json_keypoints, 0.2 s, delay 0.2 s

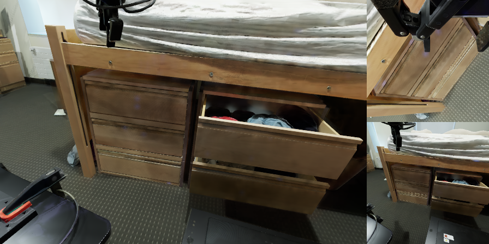R 492 -43 -177, 31 48 -82, -46 -68 -57, 65. Camera 36 -457 -126, 83 29 -48, 37 -93 7
{"arm": {"points": [455.3, -100.2, -78.8, 511.8, -13.7, -153.1, 473.1, -71.5, -201.5]}}

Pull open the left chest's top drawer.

{"arm": {"points": [490.9, -94.6, -127.4, 560.7, -9.9, -192.0, 521.5, -62.1, -246.7]}}
